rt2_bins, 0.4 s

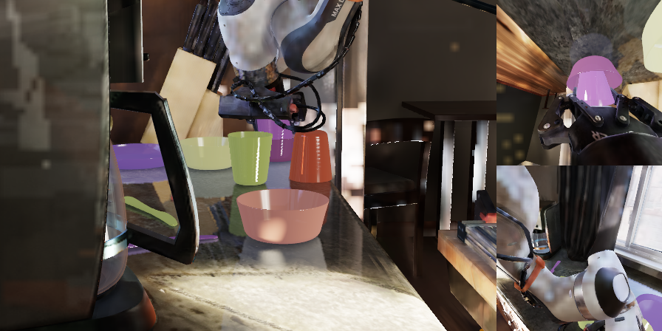R 391 -479 60, -23 -63 -74, 94 -33 -1, 75. Camera 479 1007 271, -2 -98 -19, -100 2 0

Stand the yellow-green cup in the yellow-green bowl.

0 128 128 128 129 127 128 1
